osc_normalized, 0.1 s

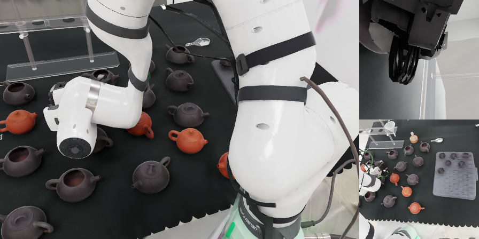R 570 354 53, 87 22 -44, -24 97 1, 66, tips -11 -84 261, -13 9 267, -38 -48 187, -55 -49 184, -73 -50 175. Camera -247 307 724, 66 -27 -70, -35 -94 4

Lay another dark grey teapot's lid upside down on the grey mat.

[0.000, 0.000, 0.000, 0.000, 0.000, 0.000, -0.53, 0.000, 0.000, 0.000, 0.000, 0.000, 0.000, 0.000, 0.000, 0.000, 0.000, 0.000, 0.000, 0.000, 0.000, 0.000]
